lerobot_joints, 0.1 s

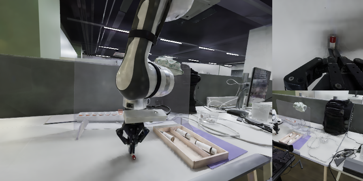R joints 18 28 3 -143 2 171 22, 424 157 18, -1 2 -100, 8 100 2, 7. Camera 50 316 290, 91 -40 -10, -40 -92 5
{"j1.pos": 17.5, "j2.pos": 27.7, "j3.pos": 2.7, "j4.pos": -142.9, "j5.pos": 1.7, "j6.pos": 171.5, "j7.pos": 22.3, "grip.pos": 8}

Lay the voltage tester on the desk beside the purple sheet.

{"j1.pos": 18.9, "j2.pos": 27.5, "j3.pos": 1.2, "j4.pos": -143.0, "j5.pos": -0.4, "j6.pos": 171.2, "j7.pos": 24.4, "grip.pos": 29}
